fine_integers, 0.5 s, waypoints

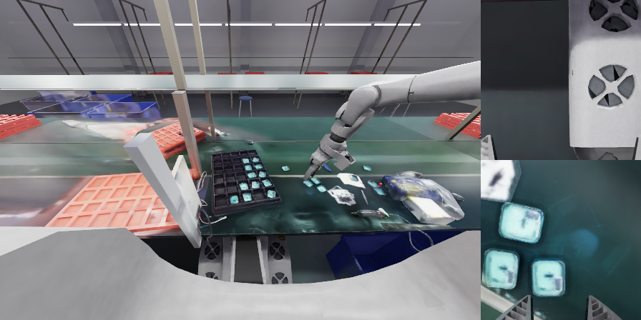R 257 -327 66, 12 8 -99, -55 84 0, 45. L -176 288 -242, 37 0 -93, 0 -100 0, 118. Base. Camera -229 24 564, 78 0 -63, 0 -100 0
25747,-32689,6620,-8593,28728,696,4529,-17610,28817,-24185,-30854,20,-5881,11845,0,0,0

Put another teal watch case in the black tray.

25969,-33921,5763,-8773,28684,756,4635,-17717,28781,-24160,-30830,14,-6026,11844,-52,-44,1
